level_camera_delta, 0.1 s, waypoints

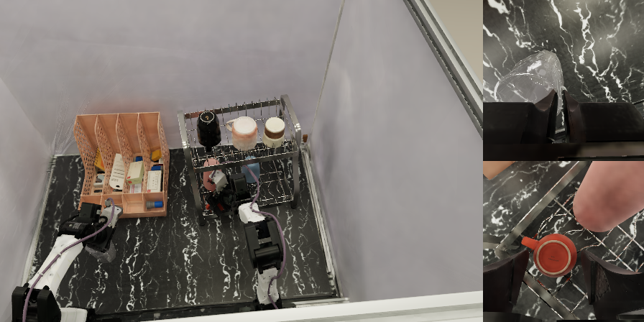R -91 1333 747, -66 57 50, 60 -1 80, 76. L -474 1295 540, 12 92 36, 92 3 -38, 6. Camera 1419, 0 82 57, 100 0 0

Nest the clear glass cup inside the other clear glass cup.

R500499500500500501460 L500500500500500500528
